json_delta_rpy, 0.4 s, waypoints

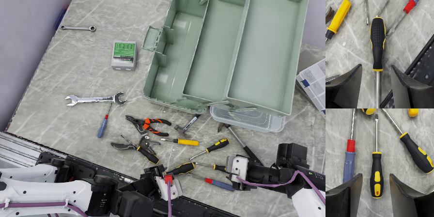R 185 -212 64, -10 70 -71, 99 13 -1, 41. L 101 -27 63, 52 -65 -55, -78 -62 -1, 44. Camera 160 16 763, 20 6 -98, 33 -95 1

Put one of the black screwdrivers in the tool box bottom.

{"right": {"position": {"x": -2.0, "y": 17.7, "z": -46.7}, "rotation": {"roll": 0.0, "pitch": -0.1, "yaw": -0.5}, "grip": 0.45}, "left": {"position": {"x": 0.0, "y": 0.1, "z": -0.1}, "grip": 0.50}}
